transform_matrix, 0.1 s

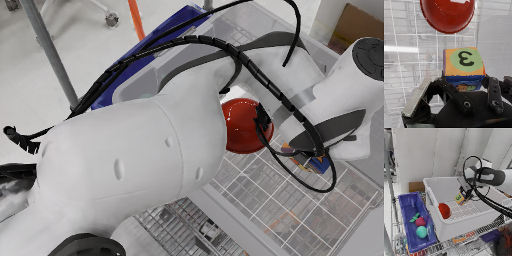R 826 -70 118, 15 9 -98, 99 6 16, 70. Camera 381 -173 829, 35 37 -86, 73 -69 0
matrix: -0.074 0.986 0.150 0.826 0.994 0.061 0.090 -0.070 0.080 0.156 -0.985 0.118; gripper: 0.070

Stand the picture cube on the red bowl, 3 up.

matrix: 0.036 0.991 0.131 0.816 0.951 -0.074 0.299 -0.031 0.306 0.114 -0.945 0.136; gripper: 0.030
